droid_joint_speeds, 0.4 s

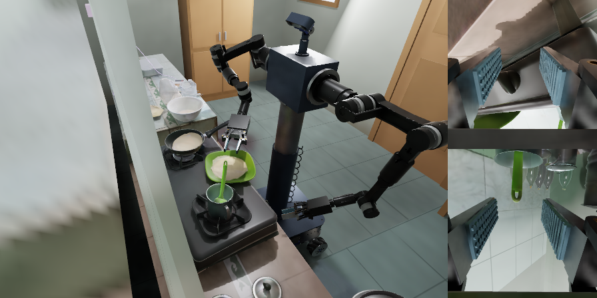R joints -21 79 -95 -1 33 -106, 454 203 379, 59 78 -22, -80 61 1, 44. L joints 90 -1 -101 111 63 34, 261 402 80, 83 -39 -40, 54 76 37, 39. Camera 835 1037 1057, -31 -74 -59, -92 38 0

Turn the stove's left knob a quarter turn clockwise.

[0.00, 0.00, 0.00, 0.00, 0.00, 0.00, 0.46, 0.28, 0.83, 0.38, -0.24, 0.65, -0.48, 0.52]
